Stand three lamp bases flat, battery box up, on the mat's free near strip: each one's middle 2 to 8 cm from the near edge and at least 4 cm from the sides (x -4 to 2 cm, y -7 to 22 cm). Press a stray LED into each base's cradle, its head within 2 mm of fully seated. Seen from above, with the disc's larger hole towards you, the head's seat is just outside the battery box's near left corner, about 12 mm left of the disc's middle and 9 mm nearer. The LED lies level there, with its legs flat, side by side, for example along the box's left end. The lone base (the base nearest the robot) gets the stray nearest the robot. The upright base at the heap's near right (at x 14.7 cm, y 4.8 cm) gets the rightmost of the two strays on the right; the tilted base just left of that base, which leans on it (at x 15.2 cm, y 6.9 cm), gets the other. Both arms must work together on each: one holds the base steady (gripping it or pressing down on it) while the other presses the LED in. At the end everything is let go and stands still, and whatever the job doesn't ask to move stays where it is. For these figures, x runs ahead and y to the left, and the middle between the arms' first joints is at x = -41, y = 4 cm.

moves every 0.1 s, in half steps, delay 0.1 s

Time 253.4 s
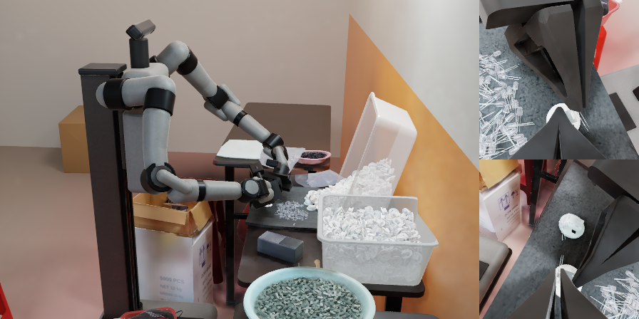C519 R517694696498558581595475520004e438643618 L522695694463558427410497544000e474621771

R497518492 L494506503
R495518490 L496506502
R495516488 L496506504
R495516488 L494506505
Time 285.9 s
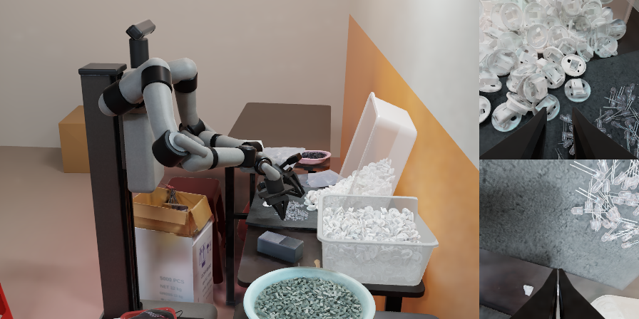C519 R531694655525597492588481544001e450616608 L552691696577555466461498408022e451652763

R490480485483462496500 L494510466496490500500
R490482485483462496500 L501508474496494500500
R492480485483464496500 L508512483
R491482487481464496500 L513512489e489514455
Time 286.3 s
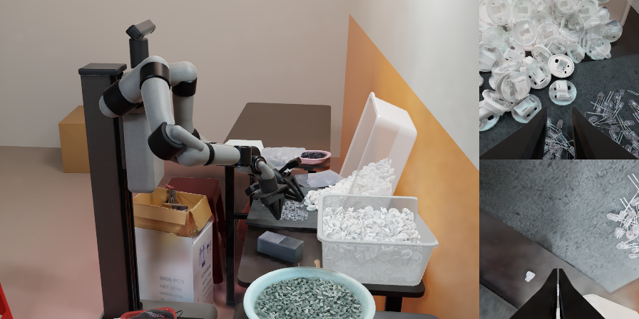C519 R527693653528595488573486567001e448610605 L551693691578555469466496406022e446658752

R491480487481464496500 L515510490e487516451
R495482490488472497500 L509508489
R501484492490482497500 L505510489
R501484492487480495500 L504508498
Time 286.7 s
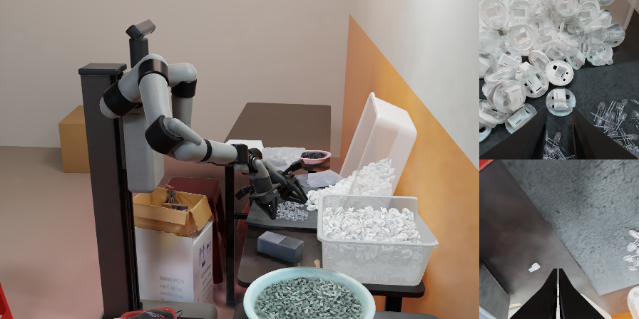C519 R524692651531594485556494582001e447605603 L554694690578554470467496406022e445660745

R493486493486474497500e502468498 L502504500e483510468
R495486492488476497500e502468498 Le478512462
R503480490488480497500 L495502494
R505482487488480497500 L495502492
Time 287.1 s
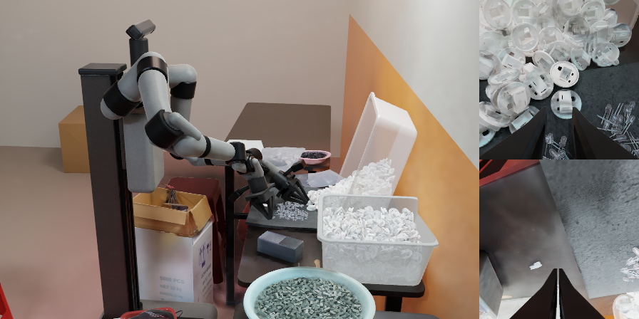C519 R521691651533593483542501591001e447601603 L555695690579554471467497406022e443661741

R499486490488480497500 L497500494e488506477
R499490492492484497500 L500500496e483508468
R499488494492486497500 L498500496
R502484496492484497500
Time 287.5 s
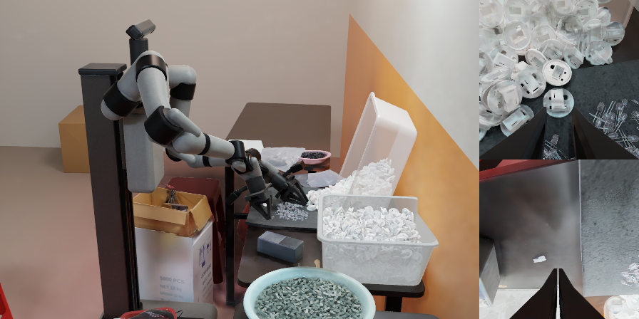C519 R519690649536592481531507595001e447599603 L554695689578554469466496406022e441662738

R500486496492484499500 L503500506
R501486494492484499500 Le485504471
R502486496492486497500 Le483504470
R502488496492486497500 L496502496
